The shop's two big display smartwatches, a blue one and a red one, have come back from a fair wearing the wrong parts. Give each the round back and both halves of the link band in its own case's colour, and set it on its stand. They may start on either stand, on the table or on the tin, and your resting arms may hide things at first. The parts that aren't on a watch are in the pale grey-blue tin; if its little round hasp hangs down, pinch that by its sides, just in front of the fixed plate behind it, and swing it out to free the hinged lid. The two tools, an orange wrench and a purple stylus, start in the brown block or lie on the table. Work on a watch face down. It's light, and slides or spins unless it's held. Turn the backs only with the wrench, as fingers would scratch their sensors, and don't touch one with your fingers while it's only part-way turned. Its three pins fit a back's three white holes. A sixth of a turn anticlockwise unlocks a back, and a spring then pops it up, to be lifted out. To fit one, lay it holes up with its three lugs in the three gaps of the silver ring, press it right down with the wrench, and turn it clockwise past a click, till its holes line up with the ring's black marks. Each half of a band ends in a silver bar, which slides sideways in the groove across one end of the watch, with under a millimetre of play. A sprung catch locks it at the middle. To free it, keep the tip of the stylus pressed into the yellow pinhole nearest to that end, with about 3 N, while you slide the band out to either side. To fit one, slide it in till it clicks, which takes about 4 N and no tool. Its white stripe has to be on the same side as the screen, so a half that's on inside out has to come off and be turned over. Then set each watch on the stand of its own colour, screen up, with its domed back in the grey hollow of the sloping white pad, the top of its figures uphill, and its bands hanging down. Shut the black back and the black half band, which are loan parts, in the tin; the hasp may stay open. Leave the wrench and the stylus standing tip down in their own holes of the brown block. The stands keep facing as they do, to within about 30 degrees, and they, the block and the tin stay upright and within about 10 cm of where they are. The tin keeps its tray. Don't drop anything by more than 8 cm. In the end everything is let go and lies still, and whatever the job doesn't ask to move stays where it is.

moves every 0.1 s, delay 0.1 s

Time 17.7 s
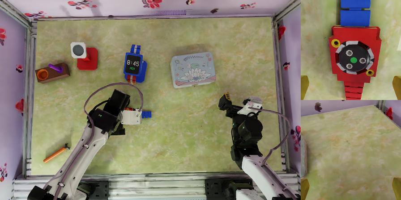C585 R595697272518541589598504479093 L472704249503600508506508400092

L511483524508482490500
L514478531510479486500
L517474536513477484500
L519473539514477482500
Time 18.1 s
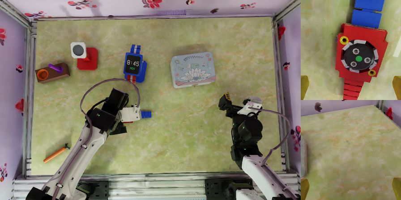C585 R595697272518541589598504479093 L471702251504599511521510403092

L521472541515477481500
L521471543515477481500
L521470544516477481500
L522468544516477481500
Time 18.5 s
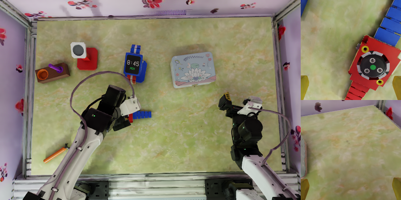C585 R595697272518541589598504479093 L473698257510597521544514411092

L523467543517478480500
L524465543517478480500
L523464544518478480500
L523463545518477480500
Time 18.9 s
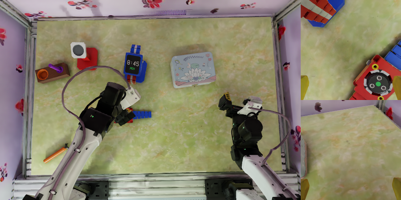C585 R595697272518541589598504479093 L476694264515594532563515424092

L521462546519477481500
L520460547520476481500
L519459547520476482500
L519458547520476482500
